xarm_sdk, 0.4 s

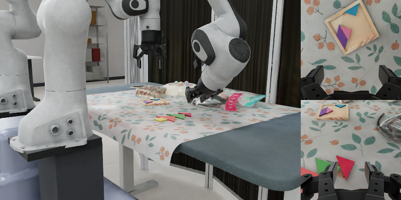R 476 -309 74, 33 76 -57, 92 -40 0, 42. L 489 -22 173, 1 1 -100, 63 -78 0, 83. Camera -347 -1045 280, 62 76 -19, 77 -63 0
right.set_servo_cartesian([475.9, -309.2, 74.0, 179.6, -55.4, 67.0])
right.set_gripper_position(421)
left.set_servo_cartesian([489.4, -22.1, 172.8, -180.0, -0.5, 39.2])
left.set_gripper_position(825)

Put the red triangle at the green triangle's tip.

right.set_servo_cartesian([474.4, -325.9, 92.6, 180.1, -55.1, 66.9])
right.set_gripper_position(850)
left.set_servo_cartesian([489.5, -22.0, 172.8, -179.9, -0.5, 39.1])
